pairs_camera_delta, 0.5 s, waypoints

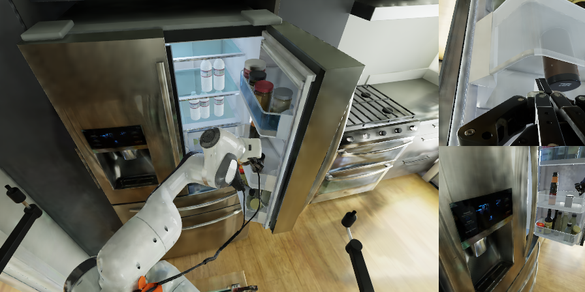R 159 68 900, 56 27 79, -56 -58 59, 0. Camera 1097, 0 -73 -68

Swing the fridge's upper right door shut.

position x=-5 y=+23 z=+35 rotation rx=-1.2 ry=-2.5 rz=-2.7 grip=+1
